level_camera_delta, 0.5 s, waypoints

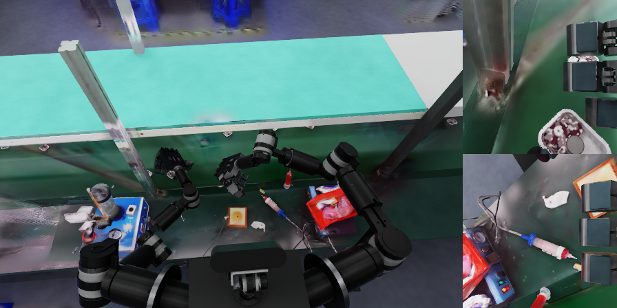R 32 1114 533, 68 61 -41, 7 -61 -79, 41, tips -112 -65 131, -109 -112 133, -84 -130 132, -60 -148 125. L -343 1323 740, -37 83 -42, -86 -14 49, 28, tips -110 64 132, -111 114 125, -73 117 126, -51 135 119. Camera 1380, -1 84 55, 100 1 0

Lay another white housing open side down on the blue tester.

R500500500500500500499t500500500i500500500m499499500r500500500 L590485409514548531499t500500500i500500500m501499500r500500500
